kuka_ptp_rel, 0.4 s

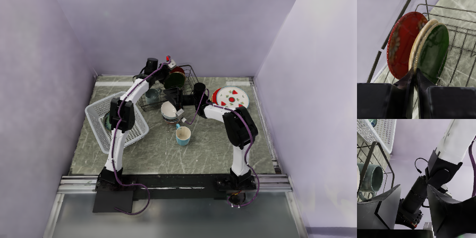R joints 27 113 69 38 -62 -100, 405 54 231, 0 100 -6, -8 6 100, 48. L joints -18 141 126 -14 21 29, 621 52 149, 66 -60 -46, -74 -62 -26, 5. Camera -178 3 969, 51 -2 -86, -1 -100 1

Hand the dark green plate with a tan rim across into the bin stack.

L: PTP_REL {A1 -0.12, A2 0.18, A3 2.73, A4 -3.71, A5 -0.71, A6 0.57}
L: GRIP(0.0)
